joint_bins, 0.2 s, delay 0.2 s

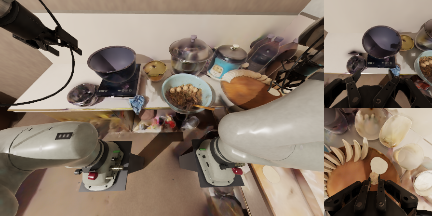R joints -18 13 -36 -118 11 128 -3, 350 -758 186, -1 1 -100, -85 -53 0, 23. L joints 6 -63 5 -160 0 125 7, 347 362 396, 48 -1 -88, 2 -100 3, 88. Camera -49 -2 606, 52 -3 -86, -3 -100 1

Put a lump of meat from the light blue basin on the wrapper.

124 136 130 131 133 131 123 0 128 128 128 128 128 128 128 255
